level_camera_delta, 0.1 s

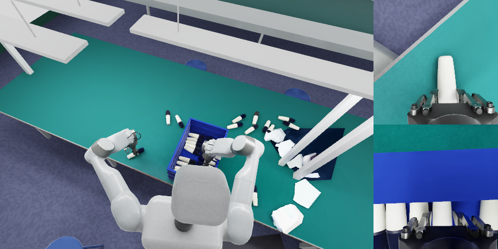R 186 1421 560, 0 100 0, -36 0 -93, 42. L -364 1429 663, -1 100 0, -50 0 86, 33. Camera 1444, 2 83 55, 100 -3 0

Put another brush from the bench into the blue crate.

R500498501500500500502 L499483501500500500487
